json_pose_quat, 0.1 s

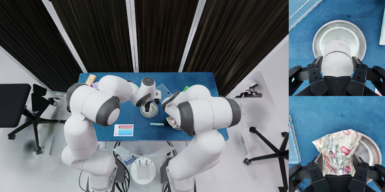R 351 -260 36, 8 7 -99, -84 -53 -11, 61. L 418 -28 67, 0 0 -100, -100 1 0, 58. Camera -119 -9 1199, 48 0 -88, 2 -100 1
{"right": {"position": [0.351, -0.260, 0.036], "rotation": [0.052, -0.875, 0.481, -0.018], "gripper": 0.061}, "left": {"position": [0.418, -0.028, 0.067], "rotation": [0.000, -0.704, 0.710, -0.001], "gripper": 0.058}}

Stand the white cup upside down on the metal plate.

{"right": {"position": [0.353, -0.261, 0.081], "rotation": [0.063, -0.872, 0.485, -0.030]}, "left": {"position": [0.412, 0.007, 0.128], "rotation": [-0.001, -0.704, 0.710, 0.001], "gripper": 0.059}}
